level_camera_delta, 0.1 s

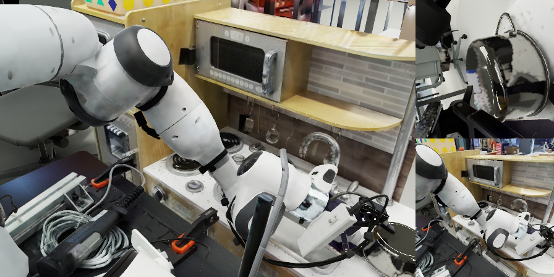R 371 602 577, 84 52 -15, -51 86 10, 89. Camera 650, 0 51 86, 100 0 0

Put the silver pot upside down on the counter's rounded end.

R493500499500500500499
